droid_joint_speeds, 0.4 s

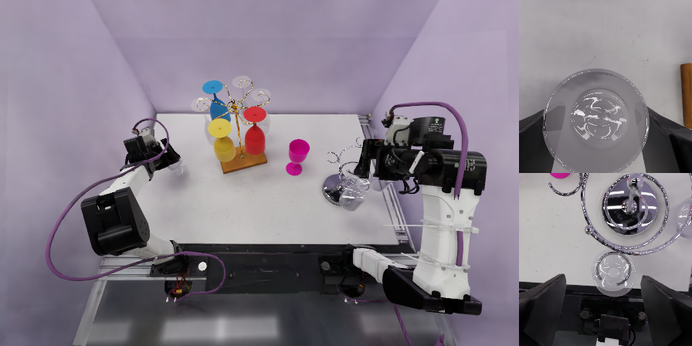R joints -6 67 98 -85 -8 -2, 211 -304 331, 62 8 -78, 1 -100 -9, 74. L joints 19 90 53 -3 16 -11, 407 389 115, 79 -2 -61, 21 -92 32, 68. Camera -110 11 858, 51 0 -86, 0 -100 0

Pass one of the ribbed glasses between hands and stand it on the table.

[0.01, 0.00, 0.00, 0.00, -0.01, 0.02, 0.18, 0.00, 0.27, -0.13, 0.49, -0.16, 0.23, 0.37]
